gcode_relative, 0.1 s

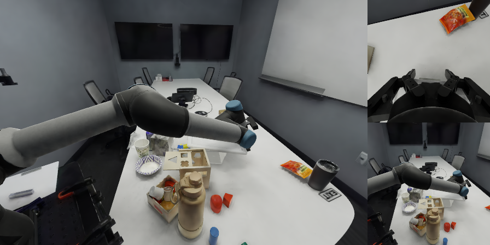R 955 -198 100, 37 -24 -90, -72 -68 -11, 85. Camera 215 -412 592, 63 63 -45, 71 -71 0

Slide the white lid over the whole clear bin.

G91 G1 X-10.1 Y11.8 Z-0.4 A2.4 B3.5 C-0.3 S84.8
